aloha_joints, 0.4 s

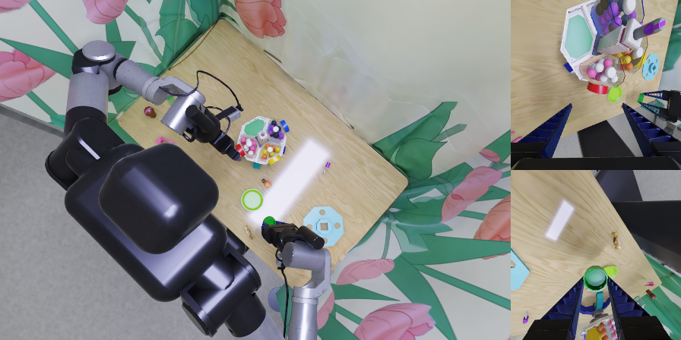R joints 15 -65 11 -131 -70 66 76, 165 -221 75, -4 37 -93, -69 66 29, 43. L joints -44 57 -52 -136 60 72 9, 252 44 153, 13 -42 -90, -2 -91 42, 99. Camera 157 -153 1235, 9 8 -99, 68 -73 0
[-0.775, 0.999, -0.899, -2.371, 1.047, 1.258, 0.153, 0.95, 0.265, -1.137, 0.189, -2.295, -1.225, 1.146, 1.327, 0.42]

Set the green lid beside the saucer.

[-0.646, 1.091, -0.825, -2.285, 1.265, 1.082, 0.267, 0.97, 0.340, -1.006, 0.179, -2.277, -1.284, 1.041, 1.298, 0.00]
